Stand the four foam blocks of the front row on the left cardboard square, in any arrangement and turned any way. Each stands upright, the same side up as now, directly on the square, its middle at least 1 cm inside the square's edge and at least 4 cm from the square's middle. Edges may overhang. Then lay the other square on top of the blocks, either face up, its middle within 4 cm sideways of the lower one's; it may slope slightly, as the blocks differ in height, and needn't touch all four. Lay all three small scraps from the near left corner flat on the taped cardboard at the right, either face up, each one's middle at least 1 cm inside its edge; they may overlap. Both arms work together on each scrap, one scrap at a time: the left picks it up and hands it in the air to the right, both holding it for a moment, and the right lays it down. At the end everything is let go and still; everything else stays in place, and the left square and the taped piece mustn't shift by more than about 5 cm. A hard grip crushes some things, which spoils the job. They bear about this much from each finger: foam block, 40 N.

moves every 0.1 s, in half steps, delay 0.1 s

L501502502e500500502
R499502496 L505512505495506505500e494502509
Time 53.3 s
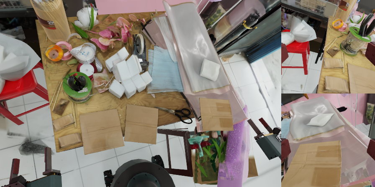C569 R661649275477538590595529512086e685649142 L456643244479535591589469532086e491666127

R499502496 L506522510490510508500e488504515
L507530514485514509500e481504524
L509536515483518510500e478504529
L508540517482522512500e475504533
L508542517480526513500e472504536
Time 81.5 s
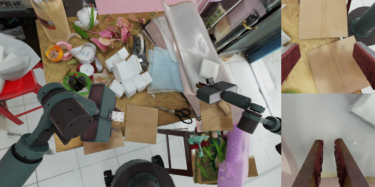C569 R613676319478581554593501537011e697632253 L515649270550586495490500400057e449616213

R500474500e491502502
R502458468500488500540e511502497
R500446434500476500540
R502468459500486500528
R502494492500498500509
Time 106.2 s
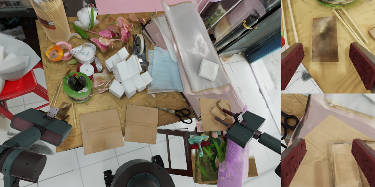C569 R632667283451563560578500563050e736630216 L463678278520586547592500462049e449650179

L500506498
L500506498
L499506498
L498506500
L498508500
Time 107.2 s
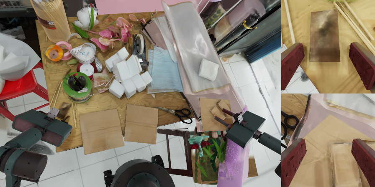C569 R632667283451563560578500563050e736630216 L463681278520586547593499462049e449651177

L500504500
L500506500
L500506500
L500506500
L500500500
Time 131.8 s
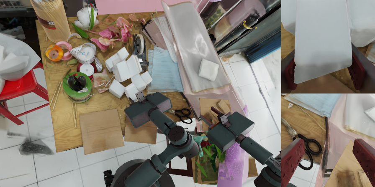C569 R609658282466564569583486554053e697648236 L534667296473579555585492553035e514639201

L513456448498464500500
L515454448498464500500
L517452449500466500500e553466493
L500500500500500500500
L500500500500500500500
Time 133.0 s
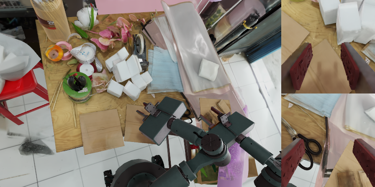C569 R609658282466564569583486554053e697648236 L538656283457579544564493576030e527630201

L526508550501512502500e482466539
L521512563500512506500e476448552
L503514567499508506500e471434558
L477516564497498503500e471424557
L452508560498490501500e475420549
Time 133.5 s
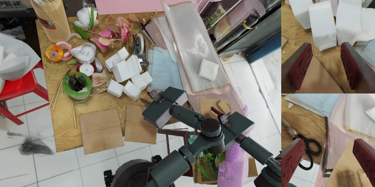C569 R609658282466564569583486554053e697648236 L542660297458578546570496571030e522619212

L440500551498486500500e477424540
L442492539500484498500e484436529
L461490523500488498500e492460516
L485494509e499484506
L498496501
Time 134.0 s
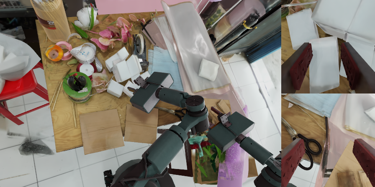C569 R609658282466564569583486554053e697648236 L529661307454579540562497578030e517604220

hold
hold
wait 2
L500504500500500500490
L500506500
L500506498500500500484
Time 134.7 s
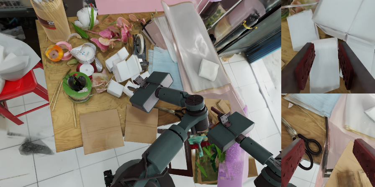C569 R609658282466564569583486554053e697648236 L529661307454579540562496578024e517604220

L502504499500500500486
L500506500e513508491
L500506500e513510491
L502508499
L502504499
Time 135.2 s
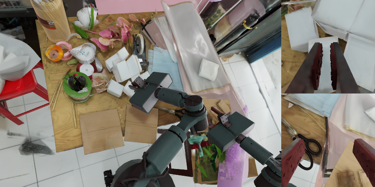C569 R609658282466564569583486554053e697648236 L529662307454579540561496579008e518606219

L500504500
L500506500
L500504500
L500506500
L500506500
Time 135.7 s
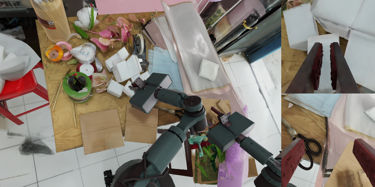C569 R609658282466564569583486554053e697648236 L529664307454579540562496579007e519606219

L502504500
L502504500
L500506500
L500506500
L500500500
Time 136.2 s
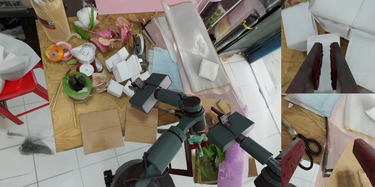C569 R609658282466564569583486554053e697648236 L529665307454579540562496578007e519606218

hold
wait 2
L506502493
L511502488
L514502487
L514500487
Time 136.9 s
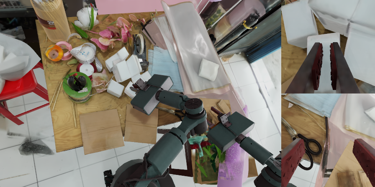C569 R609658282466564569583486554053e697648236 L531665306454579541562496578007e519607218

L514500487
L514502487
L514490487
L514476487
L535460470502500499540
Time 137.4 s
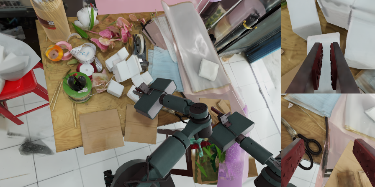C569 R609658282466564569583486554053e697648236 L534664302453579540562496579007e521610217

L556448450507500496540e525534473
L535472468505500497537e520526478
L510496492500500498519
hold
hold
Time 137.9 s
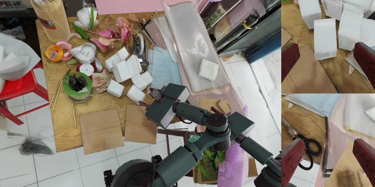C569 R609658282466564569583486554053e697648236 L542656295455579542561492579059e524614213

hold
L503506497
L506512493500502500500
L506514491
L506514491500502500500
L500516498
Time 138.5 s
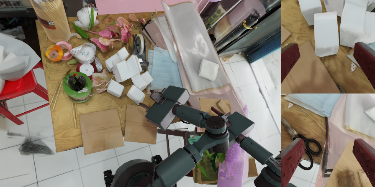C569 R609658282466564569583486554053e697648236 L543659294456579543562493578059e524616212

L494520507
L494520509e506508491
L492518506e506510491
L494520507
L494520509
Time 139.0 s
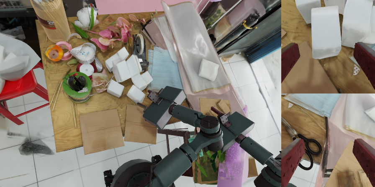C569 R609658282466564569583486554053e697648236 L542664295456579543563492578059e524618211

L494520509
L492520508
L492518508
L492518506
L492520506
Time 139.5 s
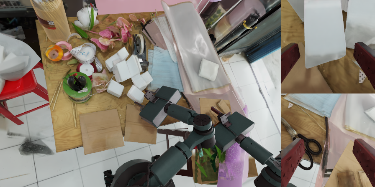C569 R609658282466564569583486554053e697648236 L540669297456579543563493577059e523619211

L492520508
L495510505500500500470
L500500502500500500470
L500500500500500500484
L500500500500500500493
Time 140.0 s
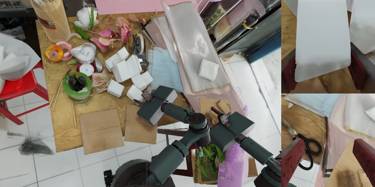C569 R609658282466564569583486554053e697648236 L539672298456579543563493577037e523619212

L500500500500500500493
L500500500500500500494
L495488497500500500504
L489478493
L497468470500484500500
L505460450500468500500
L512454447500466500500
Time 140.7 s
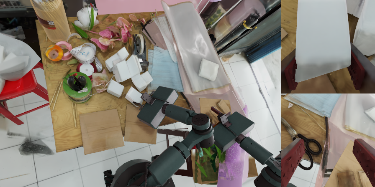C569 R609658282466564569583486554053e697648236 L538667293453579539556493583036e523619211

L512454447500466500500
L507474471500482500500
L503492495
hold
hold
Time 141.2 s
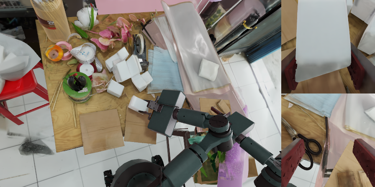C569 R609658282466564569583486554053e697648236 L540660285446579529539493592036e527613211

hold
L478508498500490500500e488504505
L420526490499470498500e452520519
L357538478499450498500e408540530
L321536464498438500500e378544533
L321522456500440502500e369534528
L350508455499450504500e384522518
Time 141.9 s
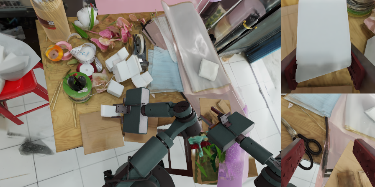C569 R609658282466564569583486554053e697648236 L508667279440580505500493600036e510620216

L405500469499470504500e426510508
L462498488500490502500e470504503
L492500498
hold
hold
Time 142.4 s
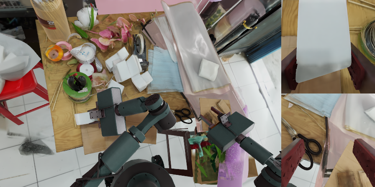C569 R609658282466564569583486554053e697648236 L491668274439579494482493598036e495623218

hold
L502508499
L502514500
L500514500
L500516500
L500510500500498500521
L500502500500498500521e512506495
L500500500500500500509e512508493
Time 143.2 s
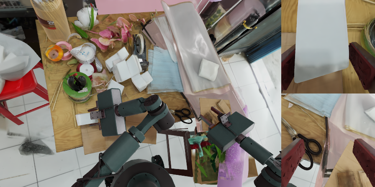C569 R609658282466564569583486554053e697648236 L492671274439579494481493598052e495623218

hold
L510488501
L520476501
L522472504
L522472504
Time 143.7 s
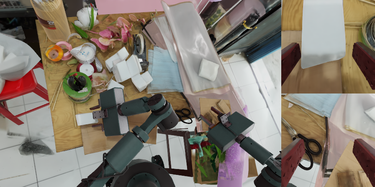C569 R609658282466564569583486554053e697648236 L494668274439579494481493598056e499622218

L522472502
L522472502
L535470501502516499500
L548466498504532499500
L551470495504534499500
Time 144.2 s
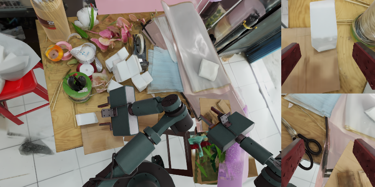C569 R609658282466564569583486554053e697648236 L502659275439579500489492599056e503620219

L550470496504534499500
L552468497505536497500e521526481
L552468497505536497500e526528480
L553468495506534500500
L553468495504534499500
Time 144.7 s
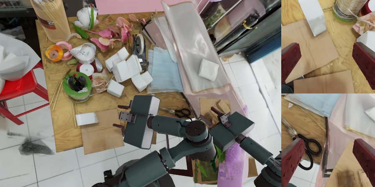C569 R609658282466564569583486554053e697648236 L517651274444579524524488596056e506625215

L528482497502518499500
L504496501e508508492
Le510508492
hold
hold
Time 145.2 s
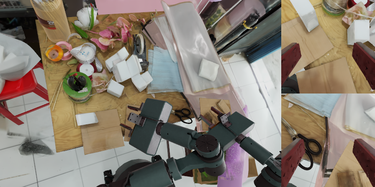C569 R609658282466564569583486554053e697648236 L522647273448579532535486593056e507626214

hold
L503502505500502500500e500502498
L513514520502508499500e502500499
L527528538502514499500e504500499
L538538553502520500500e509498498
L548546562504526499500e509498498
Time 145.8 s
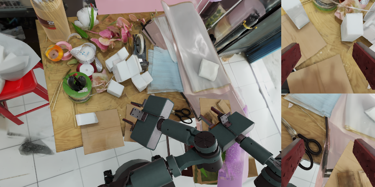C569 R609658282466564569583486554053e697648236 L526652280451579537542484589056e508627214

L555554566505530497500e509500498
L556558564504532499500e511498499
L555560560504532499500e511498499
L552558555502530499500e511496499
L548552545502526499500e513494499
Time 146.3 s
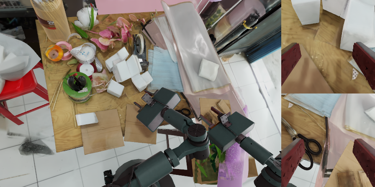C569 R609658282466564569583486554053e697648236 L541667297465578553566480573056e510626213

L541544535502522499500e511498499
L529534524502518500500e507498498
L517518513502510500500e502500499
L507506506e502500500
hold
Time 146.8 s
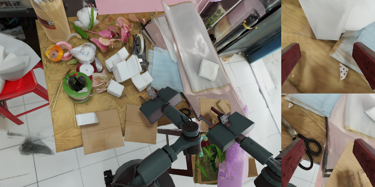C569 R609658282466564569583486554053e697648236 L549676304475577558576479561056e512625213

hold
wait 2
L497506503498504500500
L494512507498510500500
L489510512
L488506515e512512486
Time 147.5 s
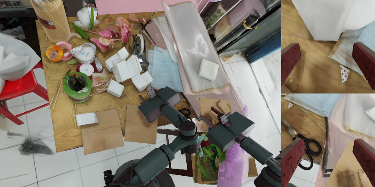C569 R609658282466564569583486554053e697648236 L549677305477577559579479558056e511626213

L490502516e520512485
L492506514
L490504516
L488502515
L494502509500500500469e515504489
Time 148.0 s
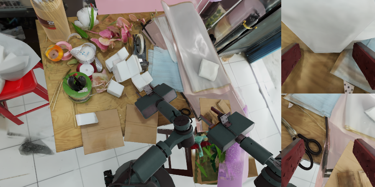C569 R609658282466564569583486554053e697648236 L545679309477578559579479558056e513627212

L499500504500500500469e518510486
L502502499500498498483
L502500499500500500492
L500500500500500500493
L500500500500500500493
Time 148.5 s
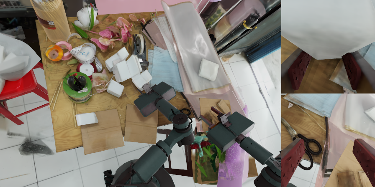C569 R609658282466564569583486554053e697648236 L545679311477577559579479558032e515627210

L498490493
L495478488500500500504e504520485
L492466459500484500500e519524474
L487458429500466500500
L491452421500464500500
L491452423500466500500
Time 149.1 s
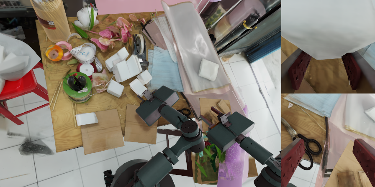C569 R609658282466564569583486554053e697648236 L542670299468578554569479570032e519631206

L491452423500466500500
L491452421498464500500
L491452423500464500500
L491450423500466500500
L491450421500466500500e538488481
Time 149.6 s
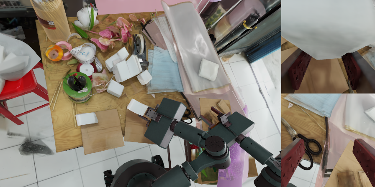C569 R609658282466564569583486554053e697648236 L539657278451577540541480589032e527630201

Re502498500 L496474458500480500500e519492490
Re502498500 L502496490e496496507
L494478466500484500500
L494478467500484500500
L502494492
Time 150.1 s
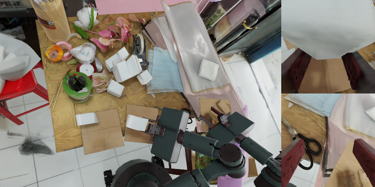C569 R609658282466564569583485555053e697648236 L538650267445578531524480595032e531629200

hold
hold
L490510499500496500500e491506502
L463536492499486498500e469520507
L429562486499474498500e443536512
L402578481498464500500e420542514
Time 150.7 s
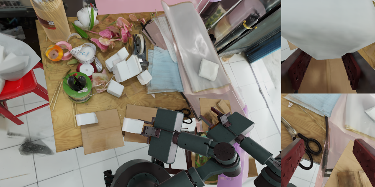C569 R609658282466564569583485555053e697648236 L532655265443578526515480597032e526631201

L383580474498458501500e405542517
L375568472500456502500e399536515
L381552472499460504500e404526511
L405536476499468504500e422516507
L440518485501482502500e451508504
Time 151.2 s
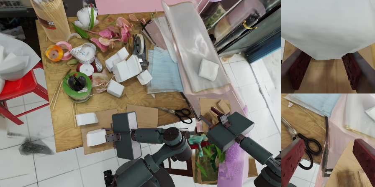C569 R609658282466564569583485555053e697648236 L503673258437578502478480595032e504640204

L477506494500494502500e481504501
hold
hold
hold
hold
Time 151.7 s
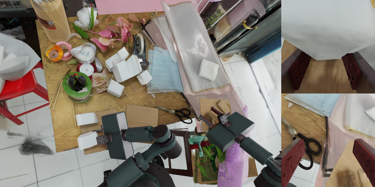C569 R609658282466564569583485555053e697648236 L497674257437577498473480594032e498642204

L500506500
L500512502
L500516500
L500516500e517512484
L500510500502500500520e519512484
L502502499502500500520
L500500500500500500509
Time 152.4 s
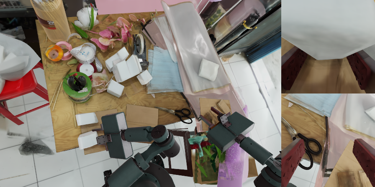C569 R609658282466564569583485555053e697648236 L497677257436577499472479594047e500643202

hold
L510488501
L523474500e531490502
L527470501e535488501
L524470502
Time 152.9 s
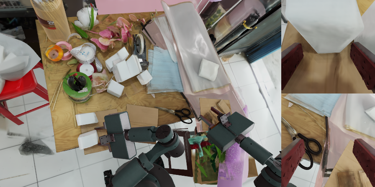C569 R609658282466564569583485555053e697648236 L500674257436577499472478594051e503642203

L531452506500514500500
L541432509500530500500
L513424514500534500500
L481422518500534500500
L483456510500518500500e491498504
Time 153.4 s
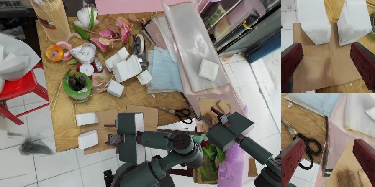C569 R609658282466564569583485555053e697648236 L506658259438577512493479598051e506638206

L495490503e510504492
hold
hold
hold
L498500500e500502498
L494498500500502500500e499506496
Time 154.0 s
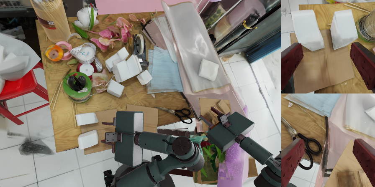C569 R609658282466564569583485555053e697648236 L504654260438577515498479598051e504638206

L486494498499508498500e496510493
L478492496497512497500e493516488
L471492493498512500500e492518483
L461490490498512500500e490522481
L454490486496514501500e491524479
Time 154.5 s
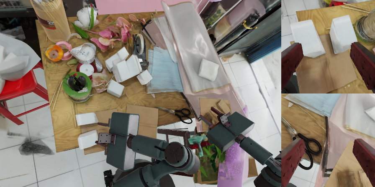C569 R609658282466564569583485555053e697648236 L499652259441578519507481598051e503642203

L448488478496514501500e492526475
L441488472493512502500e490526475
L434490467493510504500e489526472
L432490460495508505500e489526470
L429492453493508504500e489526470
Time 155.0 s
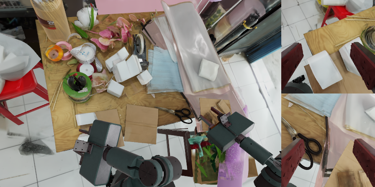C569 R609658282466564569583485555053e697648236 L483648252442578523521487597051e501648197

L430494449491506504500e491522471
L435496448493504504500e492520473
L443498448493502504500e492518473
L451498450493500504500e493516478
L459498458493502504500e494512482
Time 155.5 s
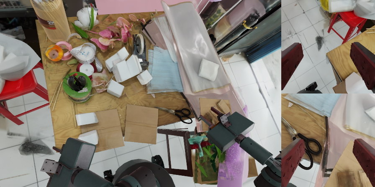C569 R609658282466564569583485555053e697648236 L466647239440577520527496596051e498654189

L469500467495500503500e495510486
L483502479e498506491
L494500492e500502498
hold
hold
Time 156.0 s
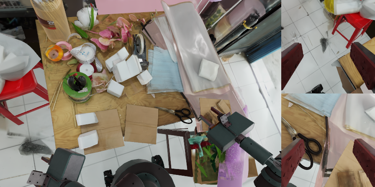C569 R609658282466564569583485555053e696648236 L461647233439577518527499596051e497656187

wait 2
R493502502498498500500e497500503
R475508508498494500500e488500507
R451518512499488498500e474500512
R429524519499484498500e458500518
R409526524497482497500e445498523
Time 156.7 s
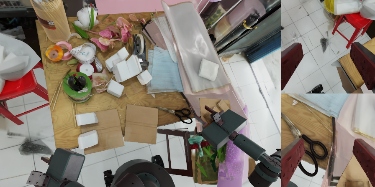C569 R602662284463566565579485560053e693648238 L461647233439577518527499596051e497656187

R395528525495480497500e433494526
R382526525496476499500e429490527
R376522526496474501500e425486526
R371518527495476503500e419480527
R370512524495478505500e415476524
